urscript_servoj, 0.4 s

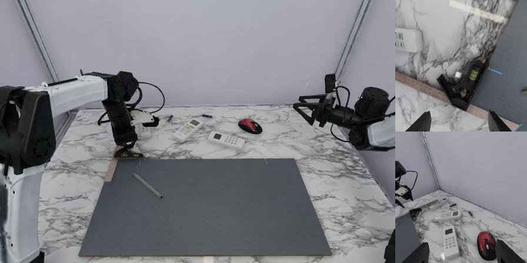R joints -5 108 49 59 -59 12, 453 -301 211, 60 80 1, 79 -59 -19, 67. L joints -19 123 104 -59 -4 54, 443 254 96, 23 0 -97, -93 -29 -22, 57. Camera -186 36 656, 76 -2 -65, -3 -100 -1
servoj([-0.0926, 1.8814, 0.8632, 1.0296, -1.0286, 0.2057]) # right
rq_move(73) # right
servoj([-0.3370, 2.1419, 1.8108, -1.0277, -0.0704, 0.9376]) # left
rq_move(102) # left

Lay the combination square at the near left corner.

rq_move(72) # right
servoj([-0.3056, 2.3740, 2.1071, -1.3008, 0.0040, 1.2656]) # left
rq_move(100) # left
